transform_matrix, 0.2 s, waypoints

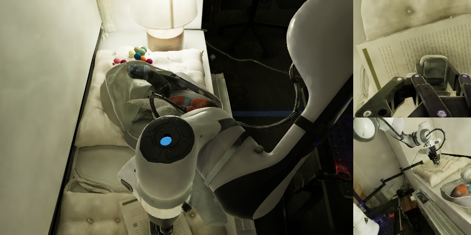R 637 337 117, 5 5 -100, -27 96 3, 38. Camera 582 513 744, 8 -62 -78, -99 -13 0
matrix: -0.961 -0.271 0.052 0.637 -0.268 0.962 0.046 0.337 -0.063 0.031 -0.998 0.117; gripper: 0.038

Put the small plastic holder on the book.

matrix: -0.964 -0.255 0.076 0.641 -0.253 0.967 0.031 0.338 -0.081 0.010 -0.997 0.115; gripper: 0.060
